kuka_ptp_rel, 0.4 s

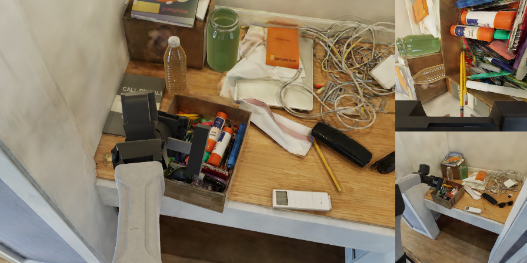R joints 21 126 109 -28 15 106, 573 215 164, 73 0 -68, -68 3 -73, 34. Camera 165 6 816, 52 13 -84, 25 -97 0

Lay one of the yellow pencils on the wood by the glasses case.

PTP_REL {A1 0.33, A2 3.24, A3 3.96, A4 -0.86, A5 -0.29, A6 -0.30}
GRIP(33.5)
